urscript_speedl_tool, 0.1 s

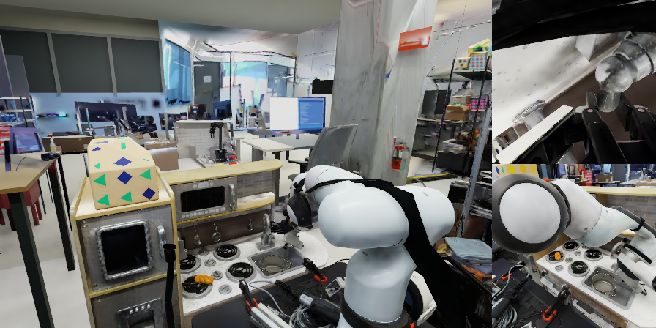R 116 715 1288, -71 48 51, -70 -59 -41, 22. Camera 769, 0 26 97, 100 0 0

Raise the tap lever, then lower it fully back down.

speedl(in_tool([0.009, -0.007, -0.002, 0.00, 0.00, 0.00]), a=5)
rq_move(143)
